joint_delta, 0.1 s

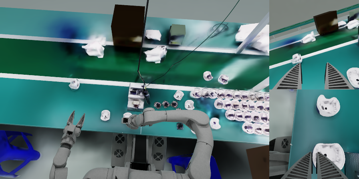R joints -10 -25 -88 -122 78 -74 -15, 368 115 63, 17 34 -92, 98 2 19, 10. L joints 154 15 -50 -145 -30 14 -17, 367 453 202, 94 0 -35, -10 -96 -27, 62. Camera 35 57 1306, 45 2 -89, 7 -100 2

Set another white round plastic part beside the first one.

R521573483569518518483490 L500500500500500500500501
